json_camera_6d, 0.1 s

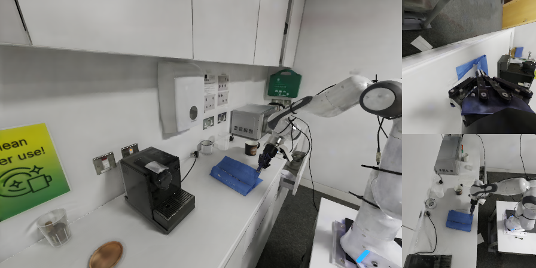R 327 208 904, -57 79 -23, -56 -58 -60, 3. Camera 590, -1 -93 -36
{"arm": {"position": [0.327, 0.208, 0.904], "rotation": [0.604, 0.213, -0.768, -0.558, -0.575, -0.598], "gripper": 0.003}}

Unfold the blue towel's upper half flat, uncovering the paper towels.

{"arm": {"position": [0.329, 0.177, 0.886], "rotation": [0.590, 0.224, -0.775, -0.617, -0.493, -0.613], "gripper": 0.000}}
